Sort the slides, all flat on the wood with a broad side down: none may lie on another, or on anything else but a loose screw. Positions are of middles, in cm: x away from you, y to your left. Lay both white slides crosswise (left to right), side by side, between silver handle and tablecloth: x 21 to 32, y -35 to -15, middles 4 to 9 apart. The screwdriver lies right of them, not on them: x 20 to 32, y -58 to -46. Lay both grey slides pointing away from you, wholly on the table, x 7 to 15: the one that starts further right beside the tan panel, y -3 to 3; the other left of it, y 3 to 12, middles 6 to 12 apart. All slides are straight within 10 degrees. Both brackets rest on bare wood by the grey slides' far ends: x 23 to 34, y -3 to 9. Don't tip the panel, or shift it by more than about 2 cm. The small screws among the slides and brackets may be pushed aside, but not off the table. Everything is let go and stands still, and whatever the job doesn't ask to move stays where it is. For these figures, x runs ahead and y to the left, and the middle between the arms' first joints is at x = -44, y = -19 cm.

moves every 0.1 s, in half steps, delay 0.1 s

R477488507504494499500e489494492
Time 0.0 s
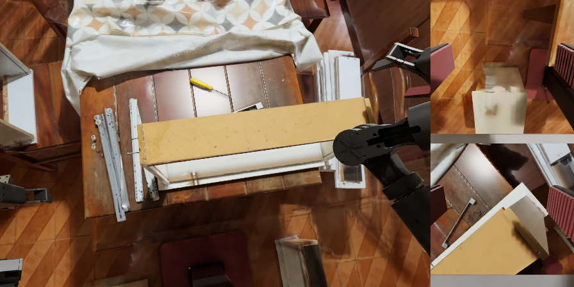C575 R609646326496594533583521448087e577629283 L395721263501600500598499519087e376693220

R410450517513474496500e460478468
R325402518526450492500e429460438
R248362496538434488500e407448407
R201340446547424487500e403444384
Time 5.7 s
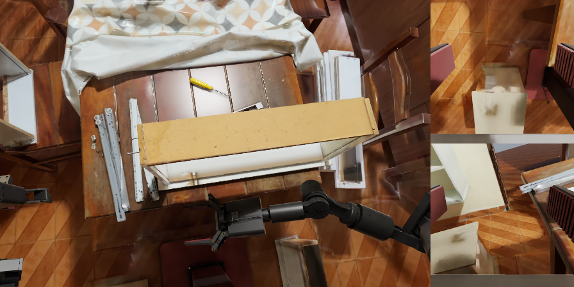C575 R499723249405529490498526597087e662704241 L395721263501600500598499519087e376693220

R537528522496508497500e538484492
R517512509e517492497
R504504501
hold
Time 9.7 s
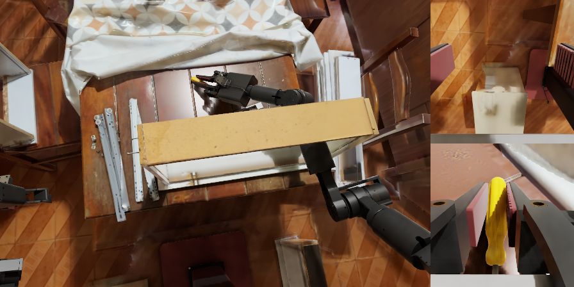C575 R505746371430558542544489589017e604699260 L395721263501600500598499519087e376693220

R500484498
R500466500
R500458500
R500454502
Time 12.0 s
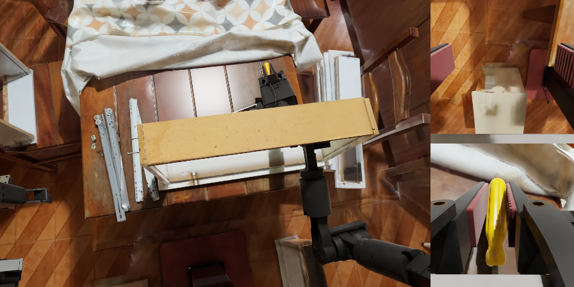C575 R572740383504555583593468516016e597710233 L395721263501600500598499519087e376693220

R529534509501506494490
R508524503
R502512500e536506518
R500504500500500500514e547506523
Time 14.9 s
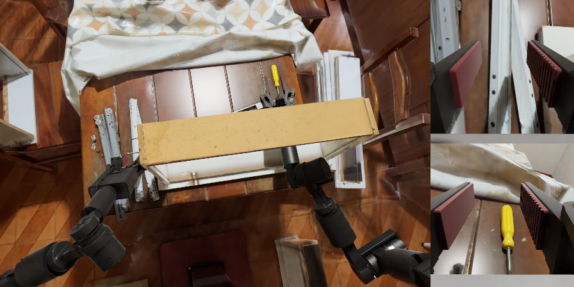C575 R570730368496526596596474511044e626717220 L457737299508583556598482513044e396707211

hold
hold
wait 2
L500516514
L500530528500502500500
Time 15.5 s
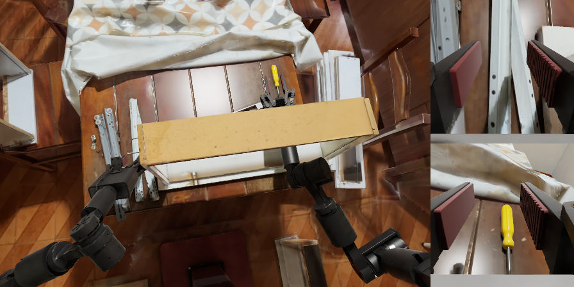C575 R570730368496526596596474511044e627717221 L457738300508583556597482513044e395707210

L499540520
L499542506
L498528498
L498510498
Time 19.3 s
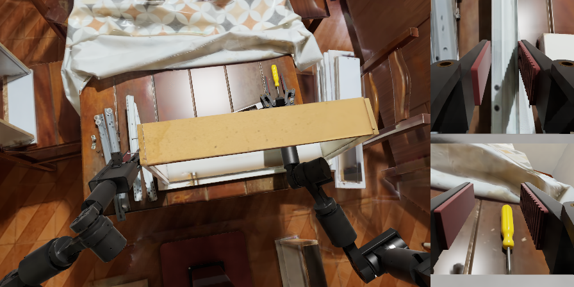C575 R570730368496526596596474511044e627717221 L457737303510583555598483509026e396706212

L485496546503530509490
L480492562502542510490
L472488575504550515490
L473486583504554515490
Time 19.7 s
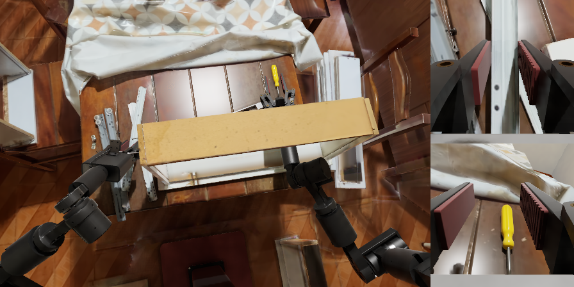C575 R570730368496526596596474511044e627717221 L454737314519583552597492478026e388700218

L489488587506554515490
L505490588508554515490
L531492590512554512490
L548494592515552510490
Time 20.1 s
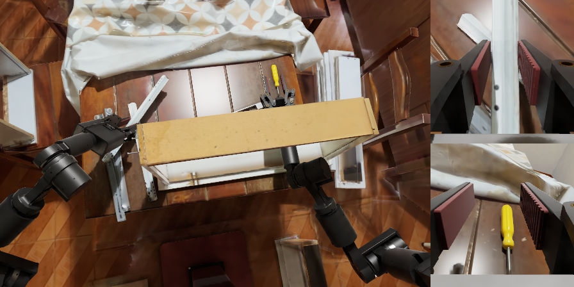C575 R570730368496526596596474511044e627717221 L456736331530583547579506439026e385690229

L573500590517550509490
L593500591519550507490
L605504583519548507490
L607504579519542507490
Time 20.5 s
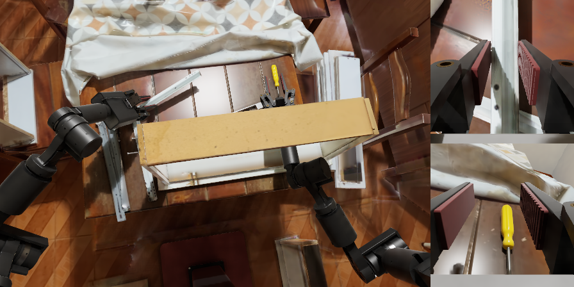C575 R570730368496526596596474511044e627717221 L473737349542579544549521416025e394683242

L602506570517538507490
L593506565515536506490
L581510555513530508490
L572514547511524508490
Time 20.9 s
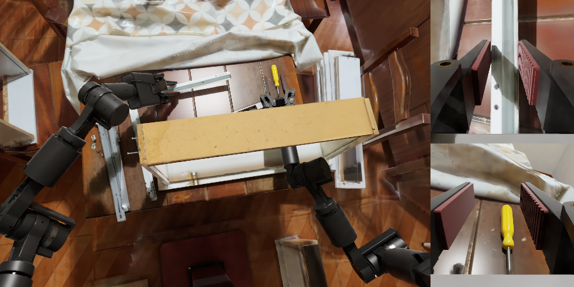C575 R570730368496526596596474511044e627717221 L491740362548577541523534409025e411676252

L544524527505514509490
L523530512498504510490
L508524503499502508490
L504510501
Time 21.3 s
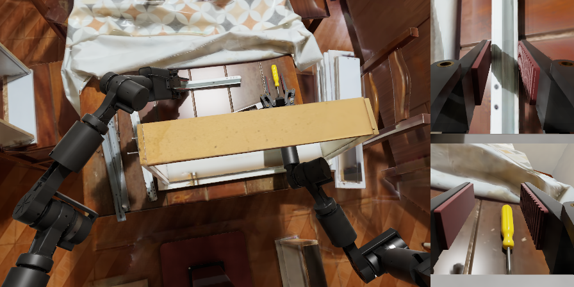C575 R570730368496526596596474511044e627717221 L497745366546580539514537408025e423671256

L500502500500500500514
L500500500500500500511
L502500500500500500510
hold
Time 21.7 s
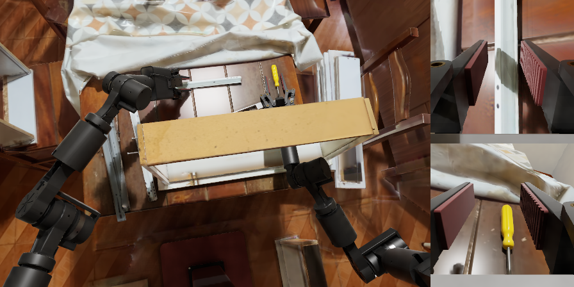C575 R570730368496526596596474511044e627717221 L497744367546579540514538408034e424670256

hold
hold
L495480495500498500500
L491462493498496498500
L454462469495486493508
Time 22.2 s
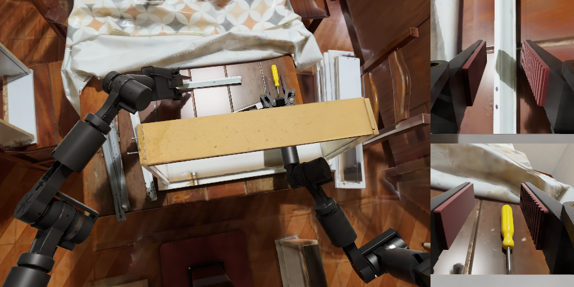C575 R570730368496526596596474511044e627717221 L498740365547579540515537408034e419672254

L417472445488476486508
L388488428486472488510
L382490423484466487506
L381492417484464485508
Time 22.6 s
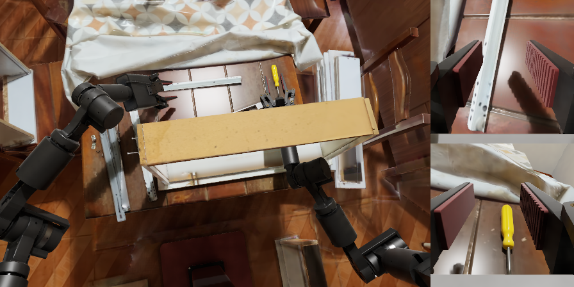C575 R570730368496526596596474511044e627717221 L479735352546579541539524411044e398680245

L380494413484462483505
L391498408486454484507
L405498404489446482505
L449500411497444483505
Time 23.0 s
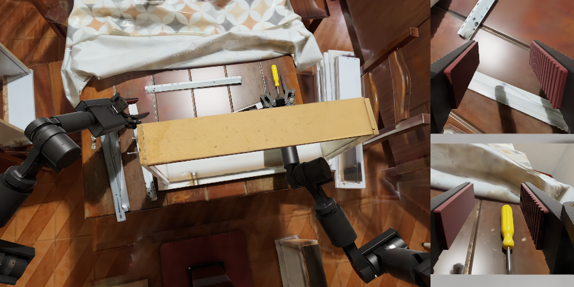C575 R570730368496526596596474511044e627717221 L457733334541577549570507429050e382690227

L486506421502442486500
L520508434505446491500
L537510443507450493500
L534514461507468495500
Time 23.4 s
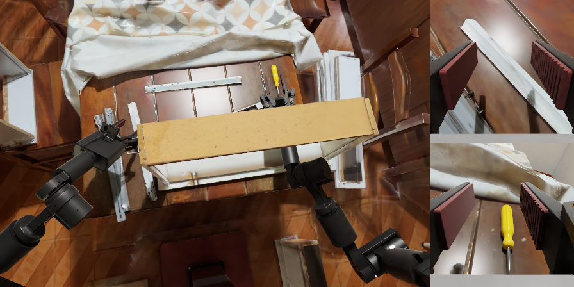C575 R570730368496526596596474511044e627717221 L457734322523572565594501466052e383701211

L527524472503482496500
L510518489500490498500
L505506497
hold
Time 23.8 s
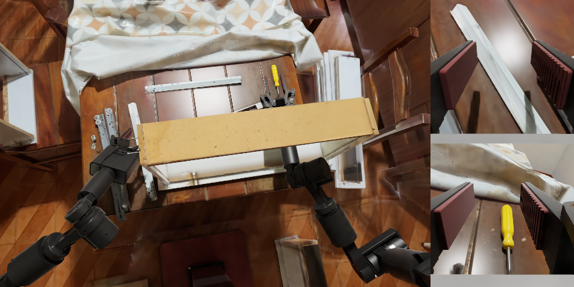C575 R570730368496526596596474511044e627717221 L460737318519571567596499473052e390707206

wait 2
L500504486500502500505
L500508472500502500505
L498526473500502500506
L499540482
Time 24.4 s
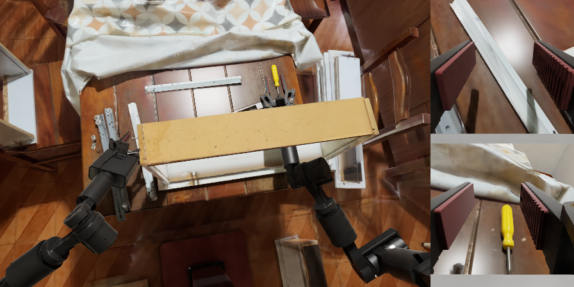C575 R570730368496526596596474511044e627717221 L460739315520571567596499472056e389707203

L500540490
L499532496
L498520498
L500512498
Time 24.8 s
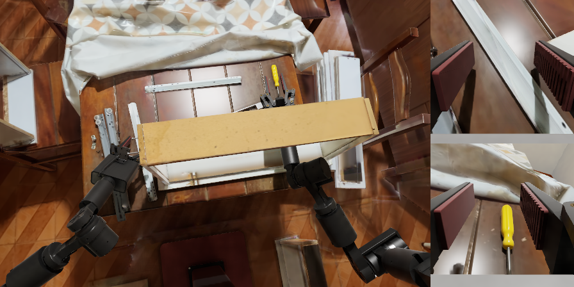C575 R570730368496526596596474511044e627717221 L459745314520571567596500472057e389708199

L496504499500490500496
L490500498500480500500
L490500496500470502489e564526492
L489500494500464500492e576526495
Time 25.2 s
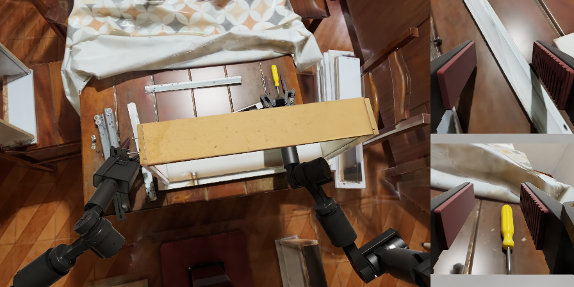C575 R570730368496526596596474511044e627717221 L456747313510572569599500486050e395710198

L491500495500462500488
L489500494500462500493
L493500495500468500490
L494500497500476500495e528498529
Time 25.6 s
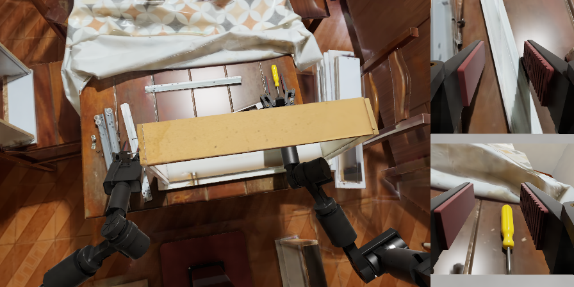C575 R570730368496526596596474511044e627717221 L453746312491571570599499513035e407713198

L498500498500488500465e506494525
L500500500500498502468
L500500500500500502475
L500500500500500500475
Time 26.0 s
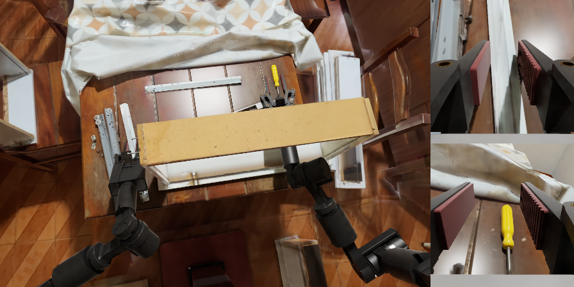C575 R570730368496526596596474511044e627717221 L453746312487571569598499519026e409713201

L500502500500500500475
L500486500
L500468500
L502460500
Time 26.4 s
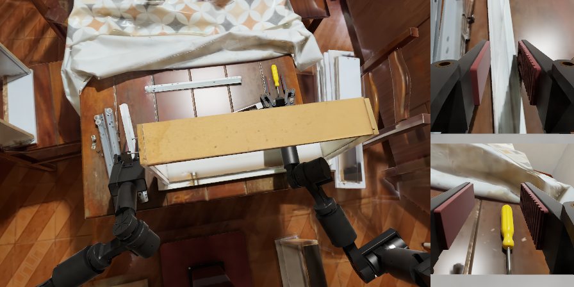C575 R570730368496526596596474511044e627717221 L453745311487572568598500519026e409713202

L502458502e492488537
L502476502e488488528
L499490504
hold
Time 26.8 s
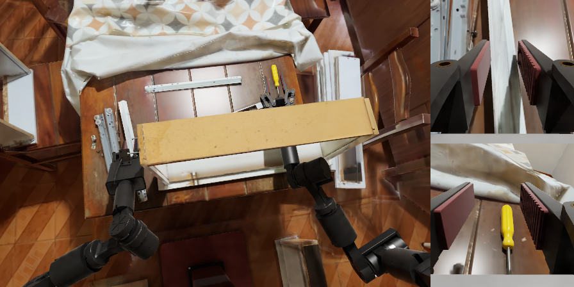C575 R570730368496526596596474511044e627717221 L454739311487572568598499519026e408711206

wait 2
L496496510500510500490
L495494517500520502490
L489492533500536502490
L485490544500550502490
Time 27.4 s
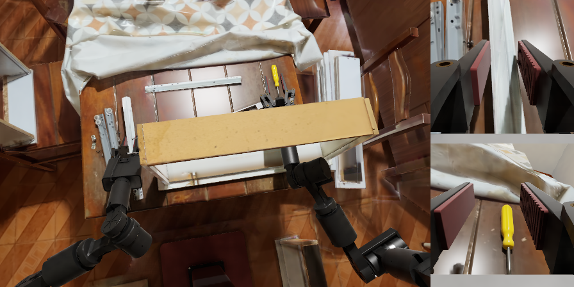C575 R570730368496526596596474511044e627717221 L455738315498572569600501502026e400709208

L480486554500556502490
L481484558500560502490
L501486561504562503490
L517486563506560503490
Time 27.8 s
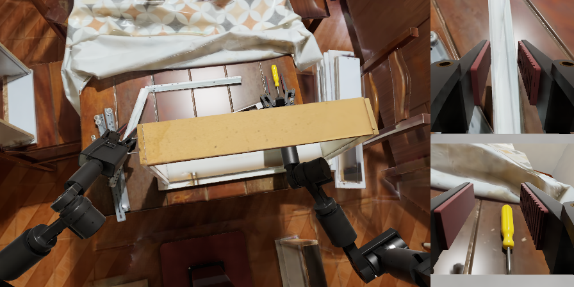C575 R570730368496526596596474511044e627717221 L453736326527572564590504457026e382699212

L549492564505560505490
L571492566507560505490
L601494564511558506490
L620498563513554506490
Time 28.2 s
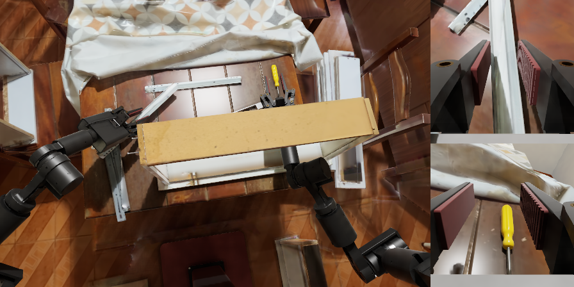C575 R570730368496526596596474511044e627717221 L468736338549571550561513422026e380688227

L631500559513550506490
L633500555511546506490
L626502546511542506490
L617504542510538504490
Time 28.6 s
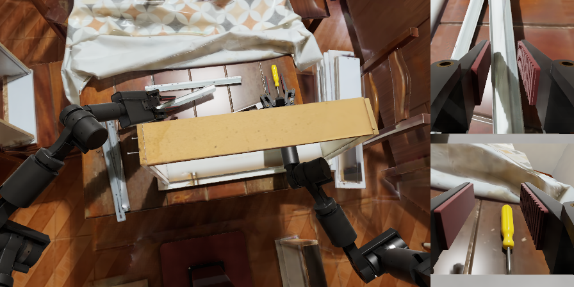C575 R570730368496526596596474511044e627717221 L493738348561570537528525407026e398681244

L602510536508534503490
L590510530506528503490
L558522517504516501490
L531530507
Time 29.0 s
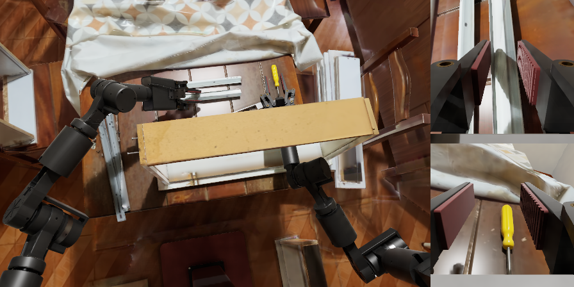C575 R570730368496526596596474511044e627717221 L511741354566570528506532405026e418674254

L510524502
L502514500
L502504500500502500514
L502500498500502500511
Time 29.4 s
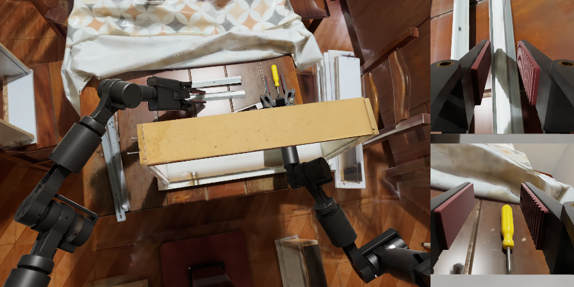C575 R570730368496526596596474511044e627717221 L511745355566569528507531405026e422673255

L500500498500500500511
hold
hold
hold
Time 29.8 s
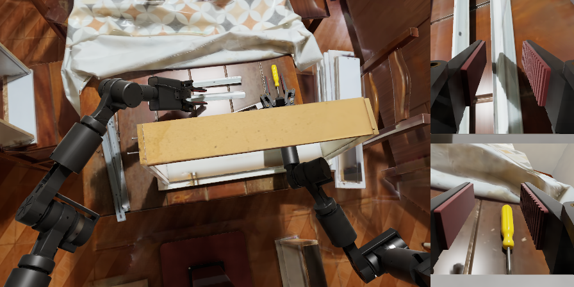C575 R570730368496526596596474511044e627717221 L512744355567569527506531405035e422673255

hold
L494480499498498502500
L488460496498496502500
L442462481494482501500
L400472464488470502500
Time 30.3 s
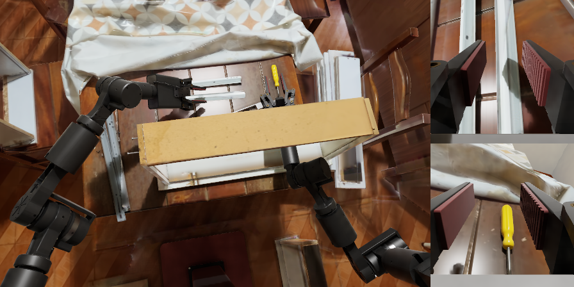C575 R570730368496526596596474511044e627717221 L508737353565570530514527405035e414674253

L368490453485464506500
L362490450483462505500
L356494447483460507496
L354494447481456507500
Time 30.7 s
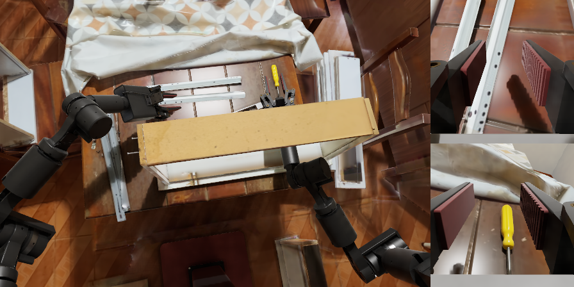C575 R570730368496526596596474511044e627717221 L481735343553577536541514410035e392680243

L357496444479454505495
L357494442479452503500
L362494438478446501500
L366494435476442498500
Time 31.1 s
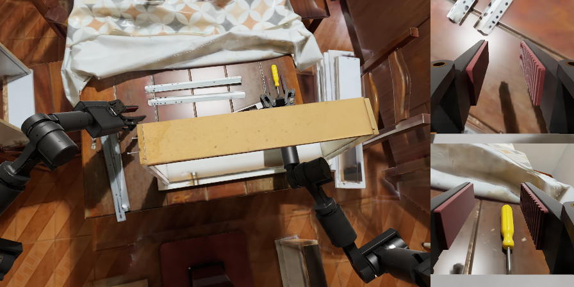C575 R570730368496526596596474511044e627717221 L453734331538584540572500431030e375680232

L381496433476442496500
L397498435479442495500
L412500440481446495500
L422500443481450495500
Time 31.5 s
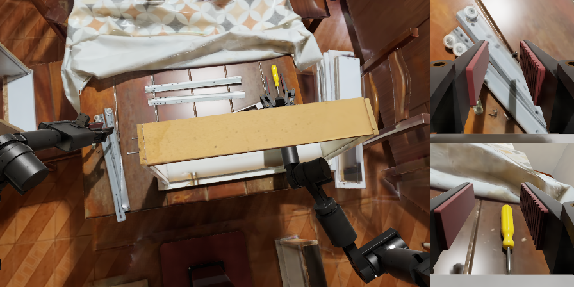C575 R570730368496526596596474511044e627717221 L431733319524589538594488469030e366681223

L448510460486466496500
L467518477492480499500
L486514488496490499500
L495504495
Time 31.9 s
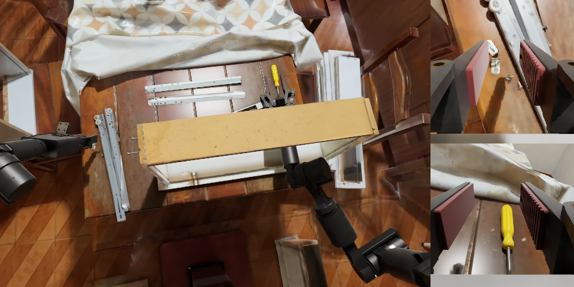C575 R570730368496526596596474511044e627717221 L422736313519591536598484487030e364681219

hold
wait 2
L499524496498500510500
L497546491497500520500
L502552490496502516500
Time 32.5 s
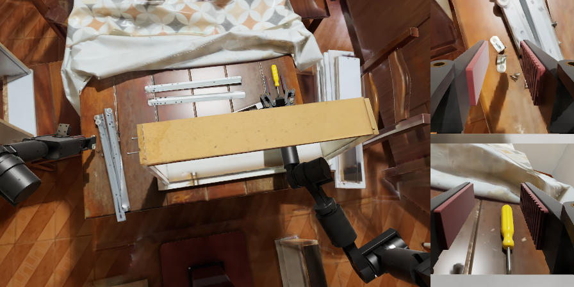C575 R570730368496526596596474511044e627717221 L421741311513593535599491488030e365682219

L501546496498502510500
L500530498
L500514498
L502504498498500500471
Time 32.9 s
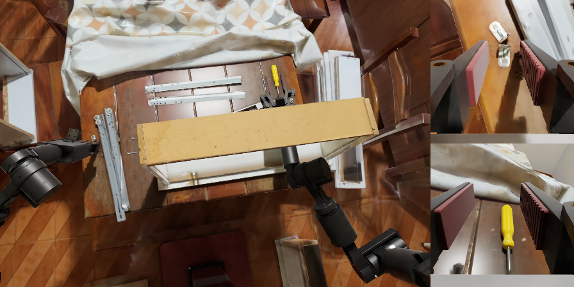C575 R570730368496526596596474511044e627717221 L422746311509593534599495487030e367684219

L502502500500500500471
L502484500500500500482
L500468500500500500491
L502460500500500498491
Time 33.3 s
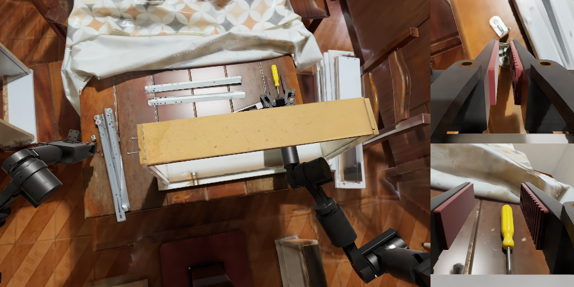C575 R570730368496526596596474511044e627717221 L422745310509594533599495487010e367684220

L500458502500500500491
L500476502
L502492502
hold
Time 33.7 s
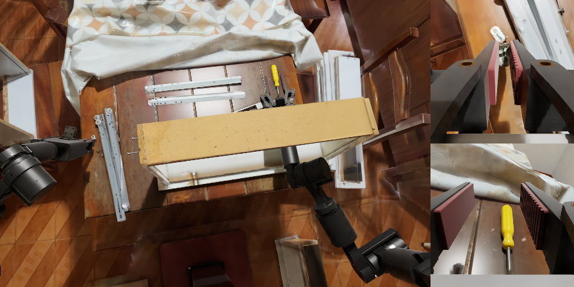C575 R570730368496526596596474511044e627717221 L422739311509594533599495488010e367682223

hold
L507500517
L515500535
L530500565502502500491
L541500587504502503491
